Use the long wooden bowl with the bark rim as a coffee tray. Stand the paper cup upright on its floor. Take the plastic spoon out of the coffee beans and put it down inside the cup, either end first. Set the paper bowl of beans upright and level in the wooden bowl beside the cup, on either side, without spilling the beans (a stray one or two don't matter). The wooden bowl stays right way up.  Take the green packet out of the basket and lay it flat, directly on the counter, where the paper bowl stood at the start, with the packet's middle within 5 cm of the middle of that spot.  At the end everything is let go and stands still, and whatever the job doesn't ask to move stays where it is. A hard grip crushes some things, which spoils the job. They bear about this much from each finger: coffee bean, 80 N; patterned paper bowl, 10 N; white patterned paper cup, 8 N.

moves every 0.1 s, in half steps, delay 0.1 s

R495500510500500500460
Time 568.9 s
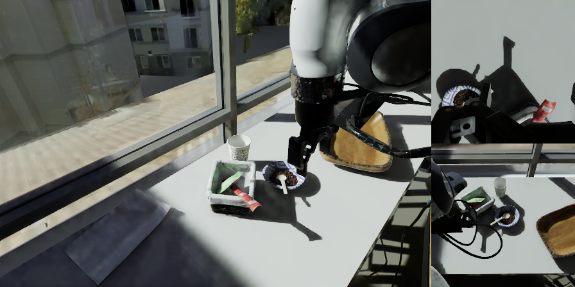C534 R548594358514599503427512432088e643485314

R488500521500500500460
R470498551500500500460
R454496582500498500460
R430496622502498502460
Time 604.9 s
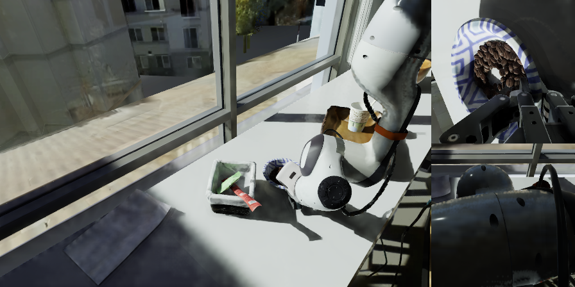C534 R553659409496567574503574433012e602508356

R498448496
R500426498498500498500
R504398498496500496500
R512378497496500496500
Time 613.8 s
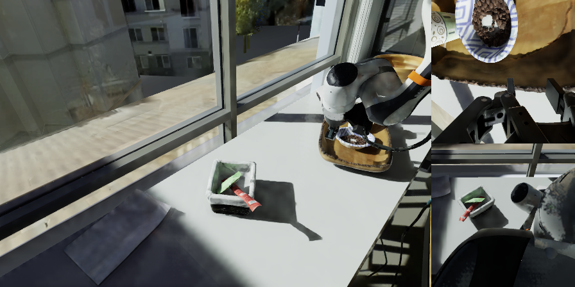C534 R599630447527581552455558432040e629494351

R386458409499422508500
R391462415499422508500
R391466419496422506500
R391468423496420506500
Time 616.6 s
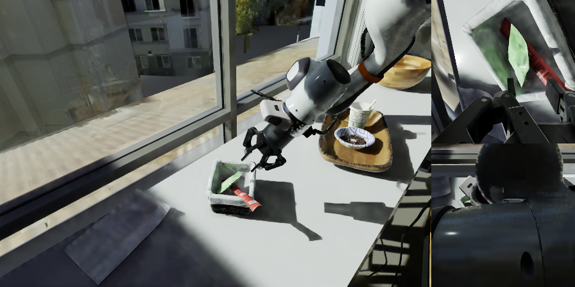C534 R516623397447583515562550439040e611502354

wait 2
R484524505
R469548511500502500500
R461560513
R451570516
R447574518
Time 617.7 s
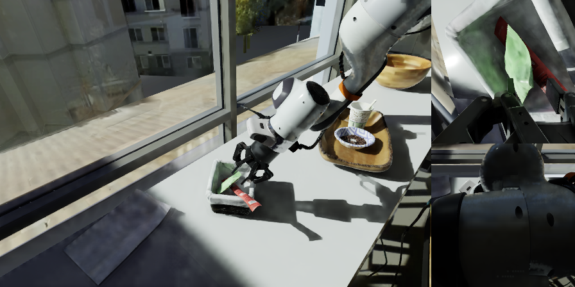C534 R508637398448584513562548438039e604511362

R491502513504502502462
R493498511504502502472
R495498510504502502482
R497500508504502502491
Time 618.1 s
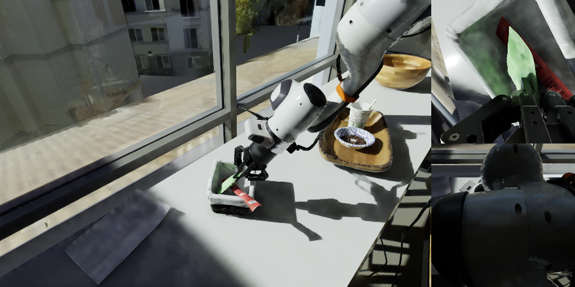C534 R507637399447584514561549438008e604513363

R500504506504500500493
R504504502502500500493
R506504502502500498493
R506504500
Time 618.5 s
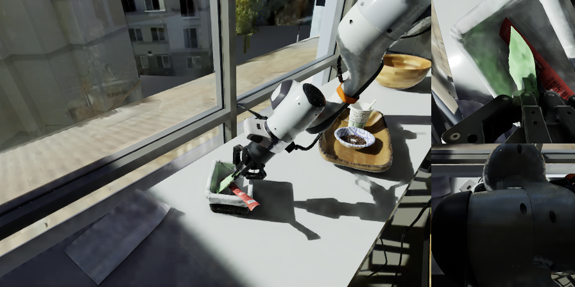C534 R506637400447583515561550438007e604513364

R510484497
R512466495
R517442493
R519420490
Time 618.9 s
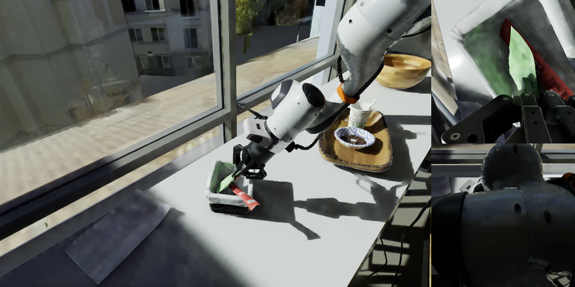C534 R507637400448584516562550439007e603512362

R523386486
R525364484
R531352481
R533348481
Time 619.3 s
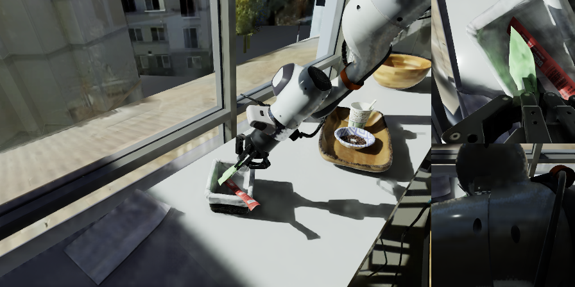C534 R509625400448584516562550439007e603507353

R527388484
R519428486
R513464489
R513486489
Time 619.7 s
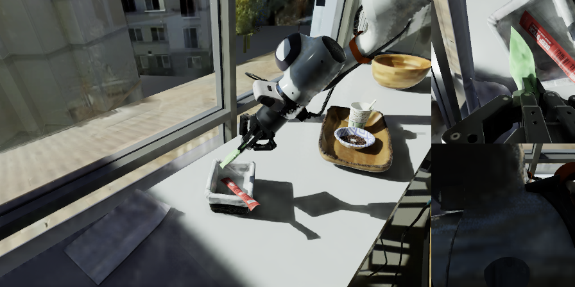C534 R511610400446583517561552440007e606501345

R513492487
R511490489
R505488492
R502486496
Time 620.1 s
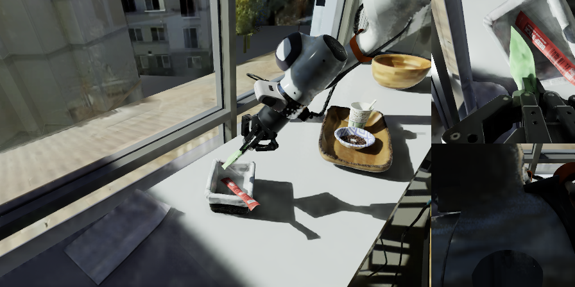C534 R513611398448584516561550439007e606500345

R498486500
R496488502
R496494502
hold
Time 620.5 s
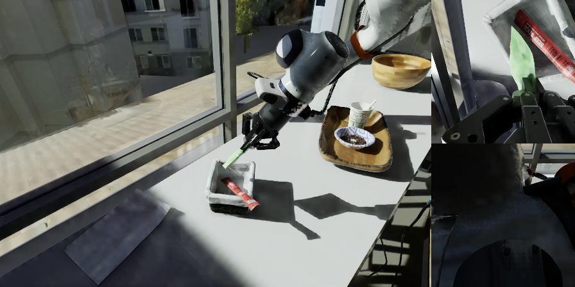C534 R513609398448584515561550438007e607500344

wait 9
R510502505500502502494
R521502508500504502494
R544504519504520504494
R564506525507534507494
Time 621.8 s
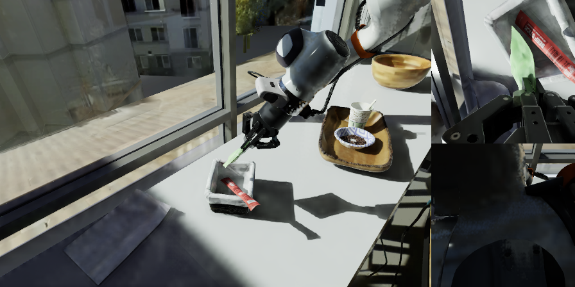C534 R514609399448584516561550438007e607499344

R585506529513552511494
R601504528517566515494
R608508521519574514494
R609512513521578514494
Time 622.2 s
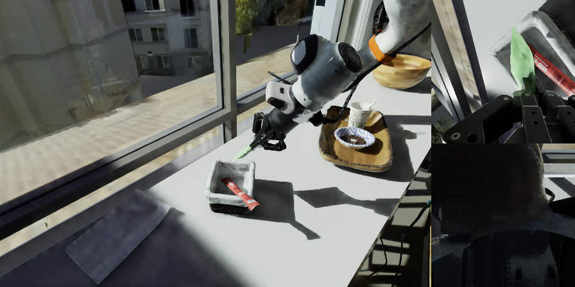C534 R522612406451580533543556429006e613496341

R607524507523580510494
R605534506523582506494
R599546506522582504494
R593554507522580500494
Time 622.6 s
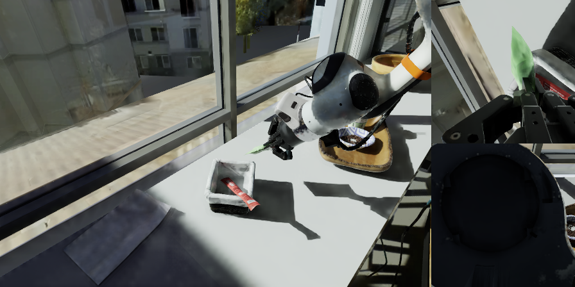C534 R533616410464572559510566426006e620491336

R585566507524580498494
R579578510524580494494
R569606510521576492494
R559628511519572488494
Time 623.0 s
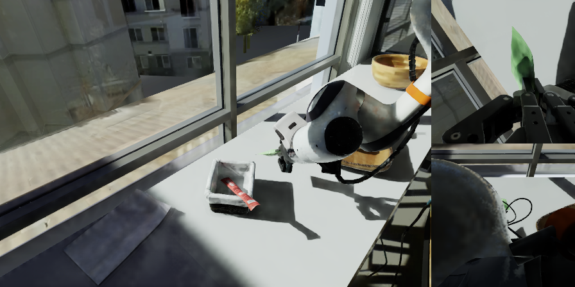C534 R543624411491564576481574436006e614493333

R541630513515550489494
R527624514509532491494
R521600514505516494494
R521574514504512494494
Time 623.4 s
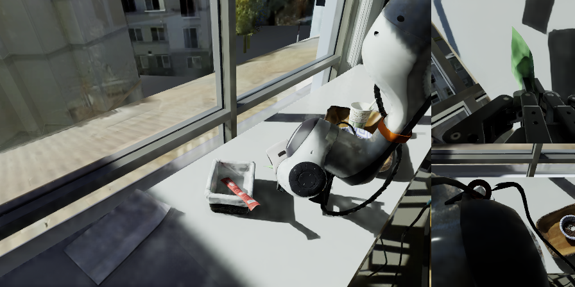C534 R547642411510559580469578446006e598502334

R517550511504508494494
R515538509502506496494
R516524505502504496494
R516516505502504496494
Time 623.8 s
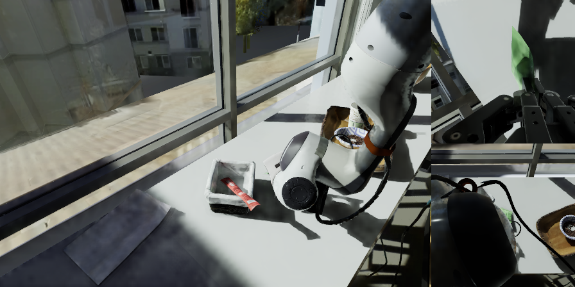C534 R547649412512559580468579447006e591508335

R518510505502504496494
R518510505502504494494
R520510504502504494494
R520510504502502494494
R520510502500502494494
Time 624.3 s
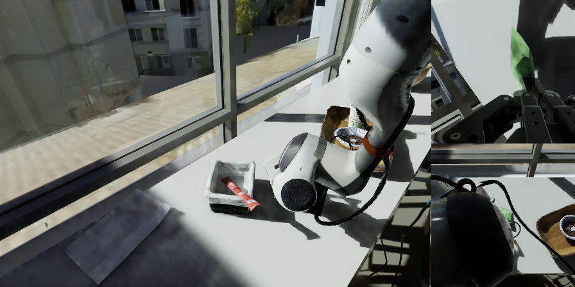C534 R547650412513558580468579448006e590509335

R518508503
R514506503
R512504503
R510504501
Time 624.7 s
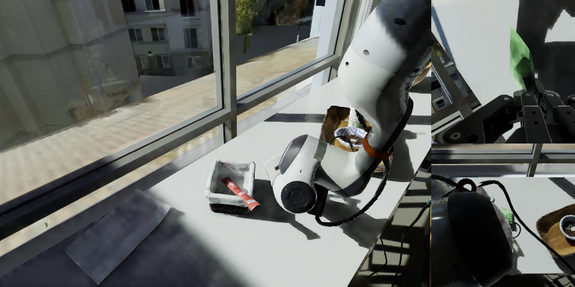C534 R549651412514557581468580449006e590509336

R508502499
R504502498
R504502496
R502500496
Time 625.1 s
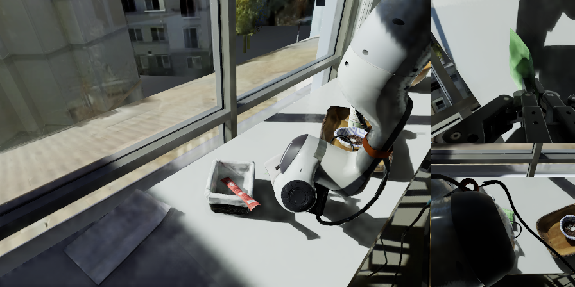C534 R549651413515558580469580448006e590510336

R502500496
R502500496
R502500496
R502500496
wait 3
R500504496500500502519
R500510496500500502519
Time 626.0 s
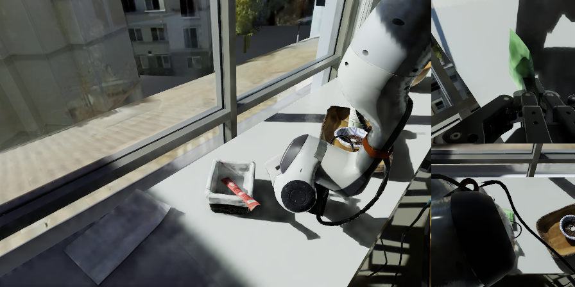C534 R550651413515558580469580448006e590510336

R498514496500500502518
R492514501500500502508
R483508491
R478502482
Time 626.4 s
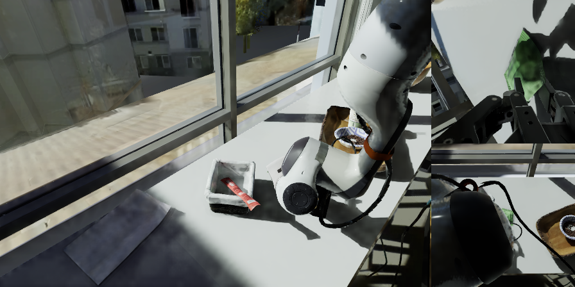C534 R552654412516559579470580447024e589510336

R471498462504500506500
R470494446504498506500
R472464446506498504500
R478434454508500503500
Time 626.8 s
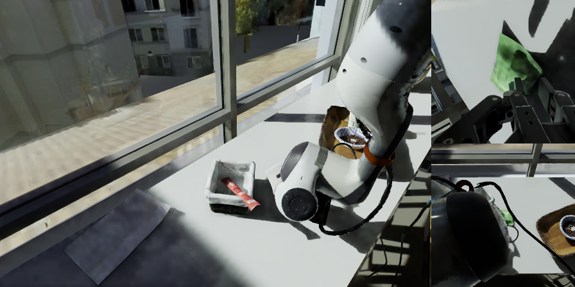C534 R550656405516561578470578445024e589510335

R481390465506500504540
R486354473502498502540
R490330481478496500540
R497318482456494498540
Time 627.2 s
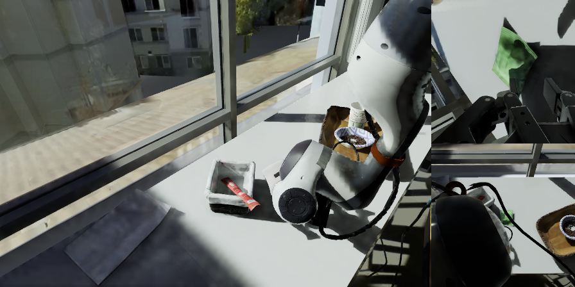C534 R547647400517562577470577445040e595505332

R501328486446492496540
R503342490446490500534
R505382492460490501525
R505418488472492502516
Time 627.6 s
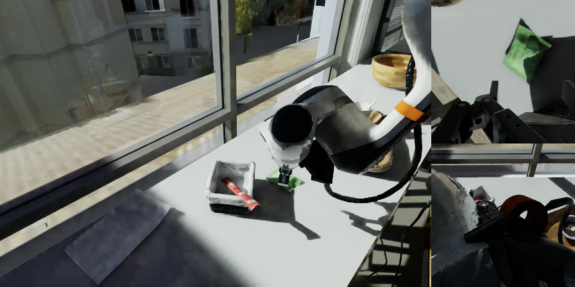C534 R546624399519579558472561426077e614492331

R503456486484492501506
R499480488492494501500
R497490492
R496492494
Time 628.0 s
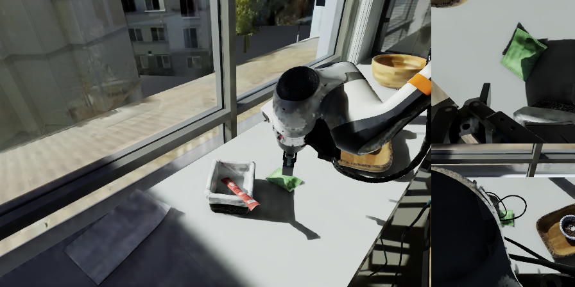C534 R547618397517585550474553420088e623489330

R494490498
R494488500
R494488500
R496488500
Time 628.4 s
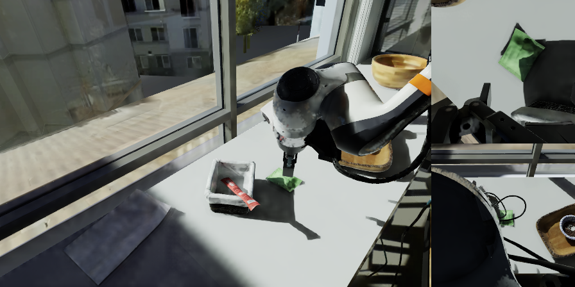C534 R547618397517585550474553419088e623489330

R498490502
R500494502
hold
hold
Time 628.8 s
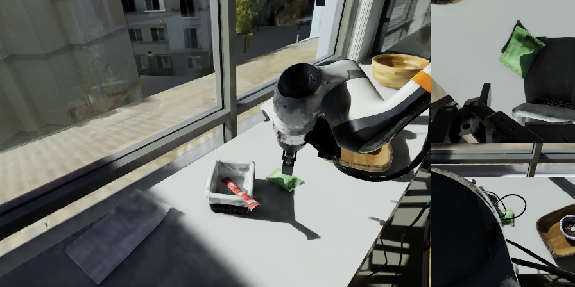C534 R547616397516585550474553419088e624489330

hold
hold
hold
hold
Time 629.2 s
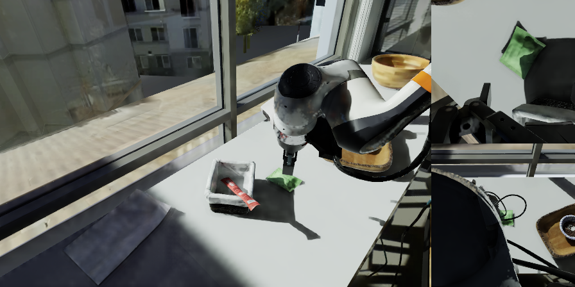C534 R547617397516585550474553419088e624489330

hold
hold
hold
hold
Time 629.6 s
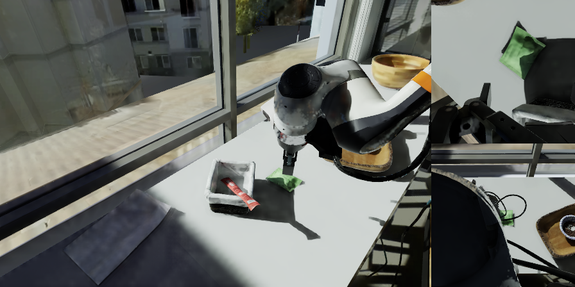C534 R547617397516585550474553419088e624489330

hold
hold
hold
hold
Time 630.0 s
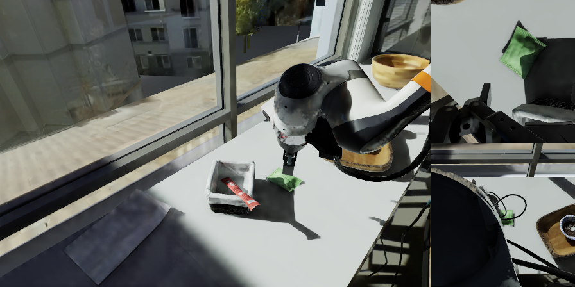C534 R547617397516585551475553419088e624489330

done
